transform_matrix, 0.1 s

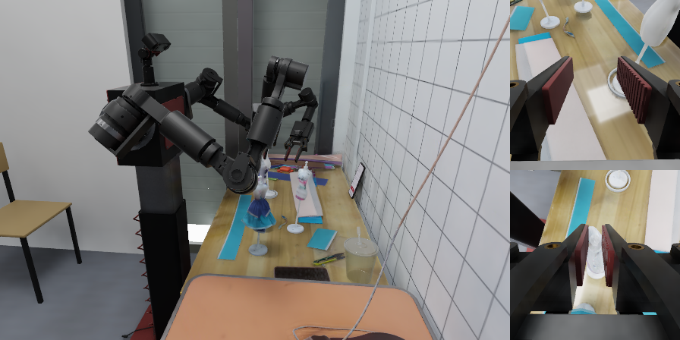R 359 -103 290, -12 51 -85, 97 22 -1, 13. L 468 253 164, -29 -77 -57, -94 35 0, 43. Camera 448 -1217 640, -9 93 -34, 99 10 0
right matrix: -0.188 0.975 -0.121 0.359 0.833 0.224 0.507 -0.103 0.521 -0.005 -0.854 0.290; gripper: 0.013
left matrix: -0.206 -0.935 -0.287 0.468 -0.535 0.353 -0.767 0.253 0.819 -0.004 -0.574 0.164; gripper: 0.043

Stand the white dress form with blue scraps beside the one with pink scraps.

right matrix: -0.187 0.976 -0.115 0.361 0.835 0.219 0.505 -0.099 0.518 -0.002 -0.856 0.280; gripper: 0.000
left matrix: -0.206 -0.935 -0.287 0.468 -0.536 0.353 -0.767 0.253 0.819 -0.005 -0.574 0.164; gripper: 0.045
